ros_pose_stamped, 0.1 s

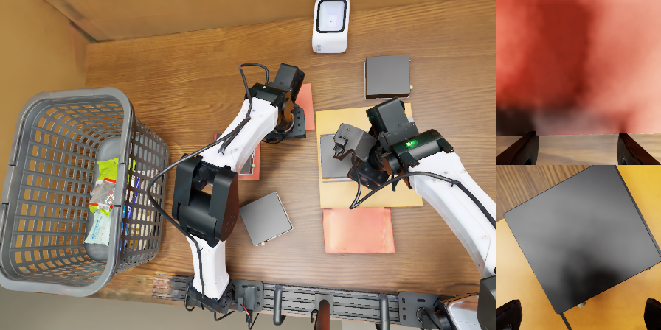R 323 -83 85, 16 30 -94, 89 -45 1, 79. L 413 95 22, 6 -2 -100, 7 -100 3, 50. Camera 145 -11 858, 21 24 -95, 4 -97 -24
right_pose: {position: {x: 0.3225, y: -0.0825, z: 0.0849}, orientation: {x: -0.837, y: -0.518, z: -0.151, w: 0.087}}
right_gripper: {position: 0.0786}
left_pose: {position: {x: 0.4134, y: 0.0955, z: 0.0218}, orientation: {x: 0.999, y: 0.036, z: 0.030, w: 0.013}}
left_gripper: {position: 0.0497}

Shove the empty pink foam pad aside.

right_pose: {position: {x: 0.3003, y: -0.0801, z: 0.0811}, orientation: {x: -0.935, y: -0.313, z: -0.156, w: 0.053}}
right_gripper: {position: 0.0710}
left_pose: {position: {x: 0.4624, y: 0.1130, z: 0.0185}, orientation: {x: 0.997, y: 0.014, z: 0.073, w: -0.001}}
